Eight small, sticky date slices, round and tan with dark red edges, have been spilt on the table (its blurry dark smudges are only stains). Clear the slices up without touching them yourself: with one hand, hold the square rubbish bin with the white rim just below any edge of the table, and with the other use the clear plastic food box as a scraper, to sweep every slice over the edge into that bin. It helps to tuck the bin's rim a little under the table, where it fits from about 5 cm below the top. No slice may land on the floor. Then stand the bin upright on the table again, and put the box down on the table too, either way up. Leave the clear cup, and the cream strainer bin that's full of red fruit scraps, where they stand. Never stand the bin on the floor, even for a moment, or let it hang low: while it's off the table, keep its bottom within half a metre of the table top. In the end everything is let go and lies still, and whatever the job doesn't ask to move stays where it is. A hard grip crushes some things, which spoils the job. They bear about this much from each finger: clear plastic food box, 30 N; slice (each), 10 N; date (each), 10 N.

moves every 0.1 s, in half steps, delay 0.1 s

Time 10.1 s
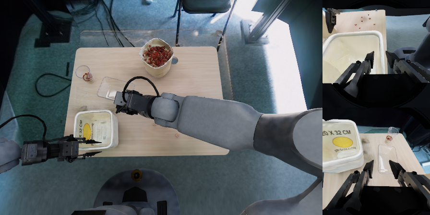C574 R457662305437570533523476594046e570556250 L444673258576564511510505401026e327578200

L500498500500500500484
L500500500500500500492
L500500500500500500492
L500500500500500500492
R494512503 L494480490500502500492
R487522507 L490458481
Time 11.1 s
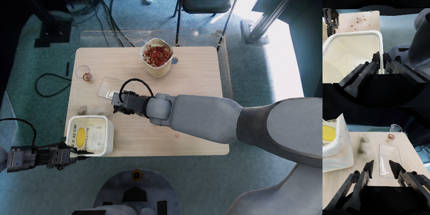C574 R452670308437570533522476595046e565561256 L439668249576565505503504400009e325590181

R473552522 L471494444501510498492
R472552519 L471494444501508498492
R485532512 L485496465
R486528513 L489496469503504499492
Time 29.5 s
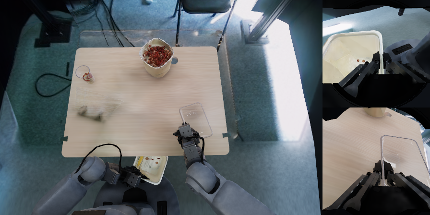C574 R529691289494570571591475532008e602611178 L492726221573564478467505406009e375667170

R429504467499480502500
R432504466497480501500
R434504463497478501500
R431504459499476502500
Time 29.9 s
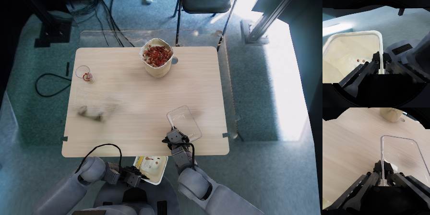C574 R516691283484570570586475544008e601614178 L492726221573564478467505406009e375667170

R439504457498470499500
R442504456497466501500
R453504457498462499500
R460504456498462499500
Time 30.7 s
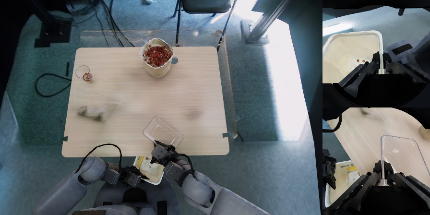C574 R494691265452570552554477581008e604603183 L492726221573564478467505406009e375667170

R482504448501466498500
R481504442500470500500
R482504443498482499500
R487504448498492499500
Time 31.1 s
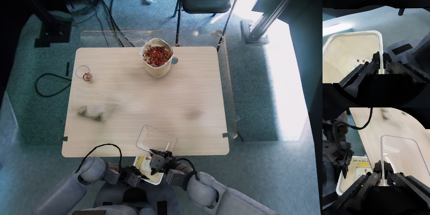C574 R489691254441570541534476591008e605597184 L492726221573564478467505406009e375667170

R487504452
R487504459
R497476485
R504448505
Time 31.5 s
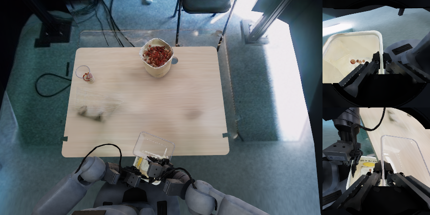C574 R487691246441570539532476592008e605595184 L492726221573564478467505406009e375667170

R503456515
R497480510
R499498502
hold
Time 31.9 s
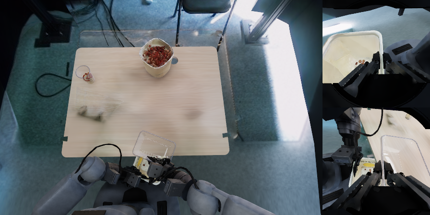C574 R487685247441571539532477592008e606588187 L492726221573564478467505406009e375667170

hold
hold
hold
hold
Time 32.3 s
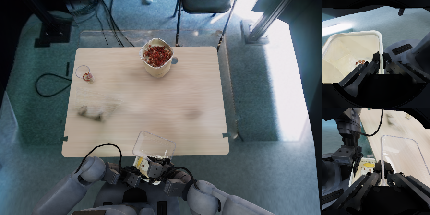C574 R487685247441571539532477592008e606588187 L492726221573564478467505406009e374666170

hold
R505500512 L485500499
R510500519 L469500495
R517502532501498498500 L446500492
R519502537501496498500 L435498491500498500492
R521502542501496498500 L428498491
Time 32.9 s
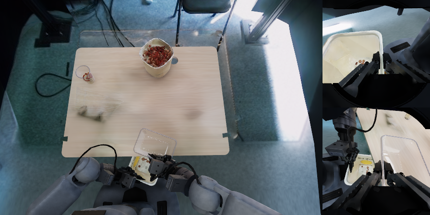C574 R489685250440571538530477592008e606588187 L484726220573564478467505406009e370663168

R520502540 L430498491500496500492
R521502538502498501500 L430498491
R518504534502496501500 L431500489500496500492
R519510533 L430500488
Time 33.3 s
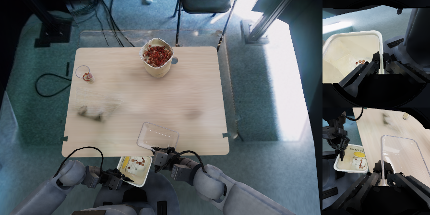C574 R492685257439570536528476593008e606590186 L470726218574564479469505405009e360655163

R516510531 L430498486498496499492
R512512524500498500500 L430498486
R510516519 L429500485499494502492
R510518516 L431502482499494502492
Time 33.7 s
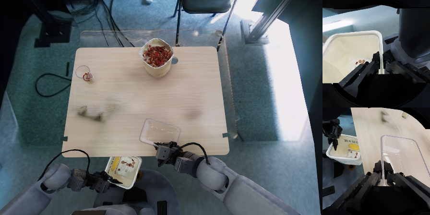C574 R494687262438570535526477594008e606594186 L456726215574564481471505404009e351646159

R506520510 L432500478500494500492
R503516504 L433500476500494500492
R502514501 L431502473499494502492
R501508498 L432502471499492502492
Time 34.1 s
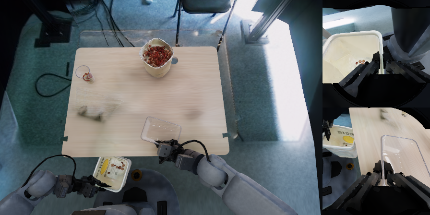C574 R495690264438570535526476594008e605597185 L442726211575564484475505403009e343633155

R501506498 L431502468499492502492
R501504498 L435486468497492501492
R501504498 L438468472498492499492
R502502496 L465476484
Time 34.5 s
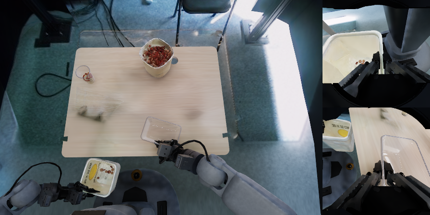C574 R495690264438570535526476594008e605598185 L429724205576564489481505402009e336618153

R502502496 L484462492
L492438498
L487424500
L496452495
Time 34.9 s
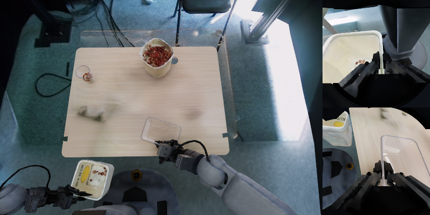C574 R495691264438570535526476594008e605598185 L424714204576564490483505402009e331605155

L497452496
L492438498
L490424502
L496454500
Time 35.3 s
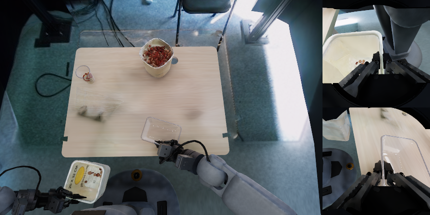C574 R495691264438570535526476594008e605598185 L422703204576564489482504402009e332596150

L496454503
L491438500
L490424502
L495454502
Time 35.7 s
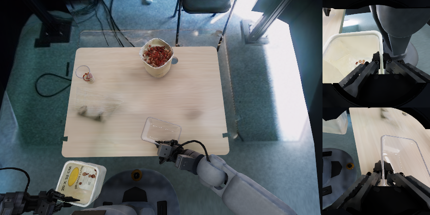C574 R495691264438570535526476594008e605598185 L420692204576564489482504402009e337593140

L495456502
L489440499
L488426501
L495454502
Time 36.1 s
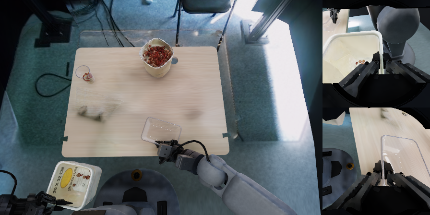C574 R495691264438570535526476594008e605598185 L418681204576564489482504402009e341591133

L502458514
L505444525
L504448527502500501492
L514474539502498501492
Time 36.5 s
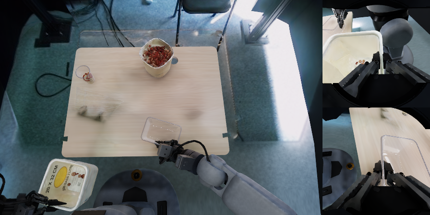C574 R495691264438570535526476594008e605598185 L418670207576564490483504402009e343590131

L525488556500496500492e458502559
L531494566500496500492e450502578
L528498562500496500492
L527500564
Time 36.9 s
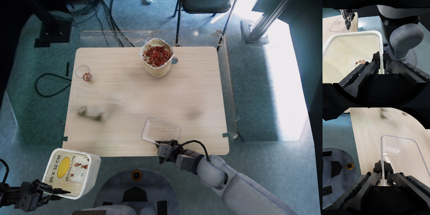C574 R495691264438570535526476594008e605598185 L423668218576564492486504401009e336591142

L529500565500496500492
L528502567500494500492
L527500564
L526500566500496500492
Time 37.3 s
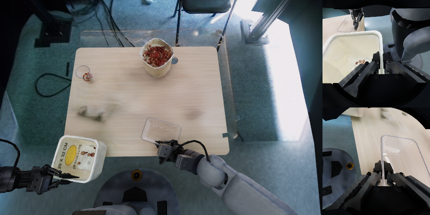C574 R495691264438570535526476594008e605598185 L429668231577564494489504401009e329592159

L528502567502494501492
L526502566
L527500564500496500492
L513502543
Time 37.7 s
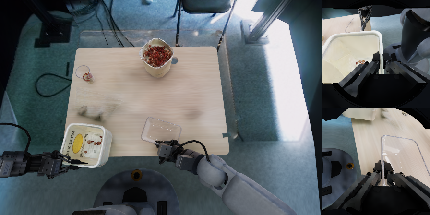C574 R495691264438570535526476594008e605598185 L435668243577564497492505400009e325590176

L511504535499496502492
L515502540
L517500541
L508500531502498501492
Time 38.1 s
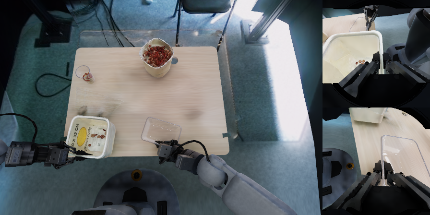C574 R495691264438570535526476594008e605598185 L439668251577564498494504400009e325589187

L504508522
L505514516
L504516514500498500492
L503514511
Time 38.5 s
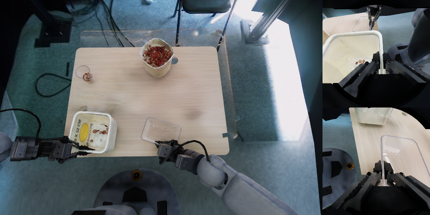C574 R495691264438570535526476594008e605598185 L440670255576565499494505400009e325588193

L505512512
L506512510
L503512511
L503510508
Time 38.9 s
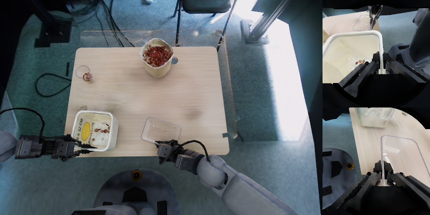C574 R495691264438570535526476594008e605598185 L441672256576565499495505400009e325588196

L502504505
hold
hold
hold
R500500500500500500539 L499502502498498499538
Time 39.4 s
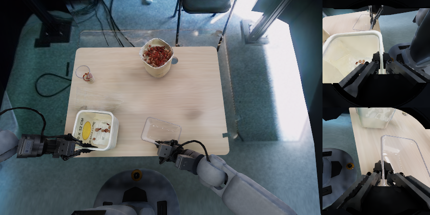C574 R495691264438570535526476594008e605598185 L441673257576565499495505400009e325588197

R500500500500500500539 L499502502498498499538
R500500500500500500530 L499502502500500500532
R500500500500500500511 L500500500500500500513
R500500500
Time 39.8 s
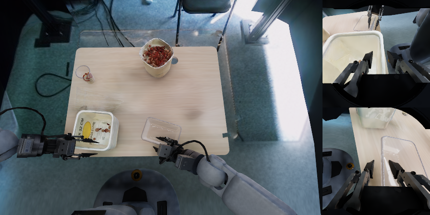C574 R495691264438570535526476594044e605598185 L441673257577564500496505400044e325588197

hold
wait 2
R503496499 L496496500
R506492497 L493490501
R517470489 L479468500
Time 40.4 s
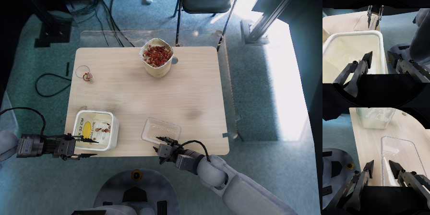C574 R496690263438570535526476594045e605595186 L441673257577564499496504400046e325588196

R528448481 L466448500
R539428473 L453426504
R544418464 L444414503
R528454472 L466444505
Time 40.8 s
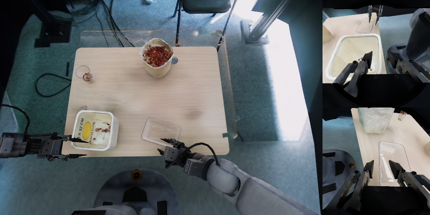C574 R502678260438570536527476593045e605573190 L433662256576564499495503400046e325589186

R509488487 L491480504
hold
hold
hold
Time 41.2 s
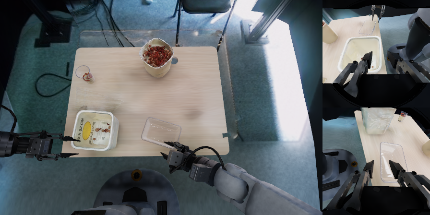C574 R504675257438570535526477594045e602560193 L430657257576564500496505400046e325590181

hold
hold
hold
hold
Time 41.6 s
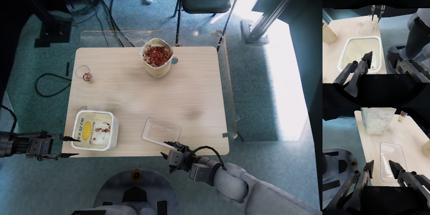C574 R504675257438570535526476594045e602560193 L430657257577564500496505400046e325590181

hold
hold
hold
hold
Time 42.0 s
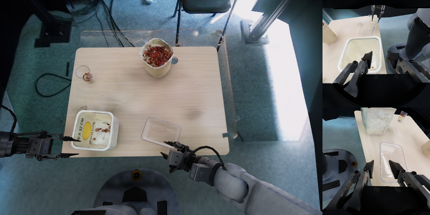C574 R504675257438570535526476594045e602560193 L430657257577564500496505400046e325590181

hold
hold
hold
hold
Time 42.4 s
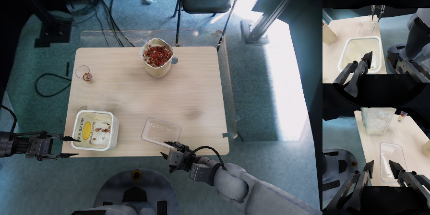C574 R504675257438570535526476594045e602560193 L430657257577564500496505400046e325590181

done
